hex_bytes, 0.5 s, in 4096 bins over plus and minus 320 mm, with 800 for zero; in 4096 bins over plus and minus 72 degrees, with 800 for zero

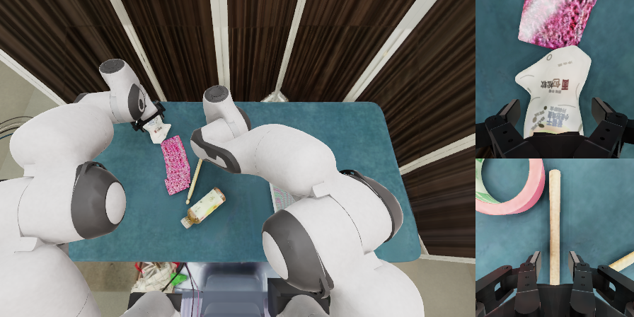R -57 818 379, -1 100 -1, -73 -1 -68, 36. L -355 806 466, 0 100 0, -73 0 -69, 85. Camera 868, 1 93 36, 100 -1 0

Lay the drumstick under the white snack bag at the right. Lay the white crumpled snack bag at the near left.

7F88038988008008009267EE7FC8F6800800800003
